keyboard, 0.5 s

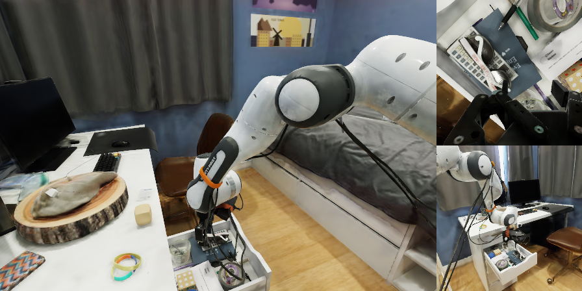R -65 653 619, -5 100 -8, -30 -9 -95, 68. Camera 524, -1 39 92, 100 2 0

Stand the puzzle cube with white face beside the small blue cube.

> a18 f2 s44 k3 e19 j2 x1
